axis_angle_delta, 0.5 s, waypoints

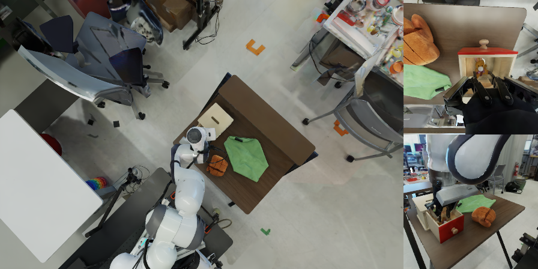R 630 290 67, 17 1 -99, -10 99 0, 40. Camera 511 167 1517, 8 9 -99, 73 -68 0

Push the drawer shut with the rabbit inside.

position: -2.0 -0.1 5.7; rotation: 0.87 0.24 -0.43 0.5; gripper: 4.0
